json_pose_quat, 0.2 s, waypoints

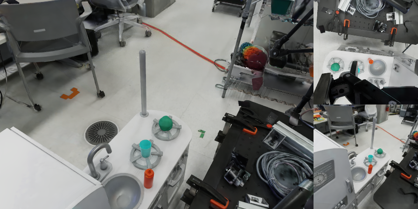R 355 -20 713, -17 8 -98, -22 97 12, 88. Camera 264 426 808, 41 -60 -68, -82 -57 0
{"arm": {"position": [0.355, -0.020, 0.713], "rotation": [0.078, 0.117, -0.989, -0.049], "gripper": 0.088}}

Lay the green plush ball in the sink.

{"arm": {"position": [0.363, -0.024, 0.701], "rotation": [0.078, 0.118, -0.989, -0.049]}}
